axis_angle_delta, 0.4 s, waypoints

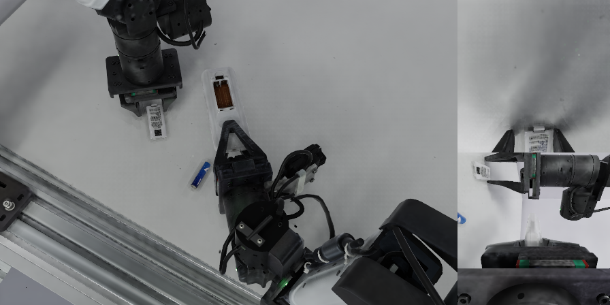R 211 84 96, 77 64 -2, 2 1 100, 22. L 237 240 16, -4 -1 -100, 64 -77 -1, 33. Camera -101 -81 703, 42 23 -88, 49 -87 1

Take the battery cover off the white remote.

right position: 0.0 0.0 0.0; rotation: 0.98 -0.21 -0.01 0.1; gripper: 0.0
left position: 0.1 0.1 0.3; rotation: 0.74 -0.63 -0.26 0.3; gripper: 3.2
